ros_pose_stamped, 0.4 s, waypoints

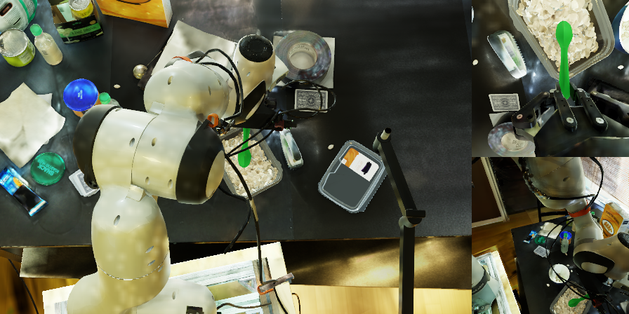R 434 -293 89, -3 3 -100, 28 96 2, 22. Camera -74 -152 1450, 29 -6 -96, -22 -98 0
pose: {position: {x: 0.4338, y: -0.2926, z: 0.0891}, orientation: {x: -0.143, y: -0.990, z: -0.012, w: 0.015}}
gripper: {position: 0.0224}

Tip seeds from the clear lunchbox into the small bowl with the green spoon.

pose: {position: {x: 0.4388, y: -0.2968, z: 0.0859}, orientation: {x: -0.142, y: -0.990, z: -0.015, w: 0.000}}
gripper: {position: 0.0000}
